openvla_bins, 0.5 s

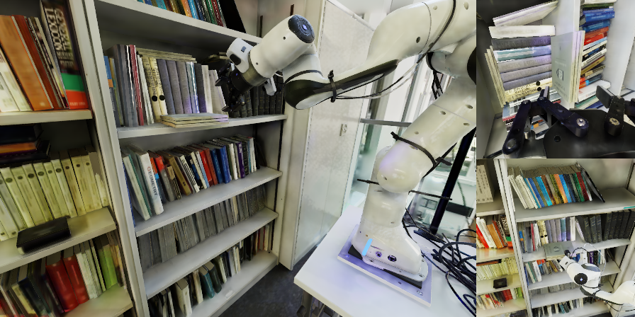R -63 -212 689, -60 20 77, 27 96 -4, 87. Camera 567, 2 -95 -32

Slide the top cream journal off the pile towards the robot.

128 128 128 128 127 128 255
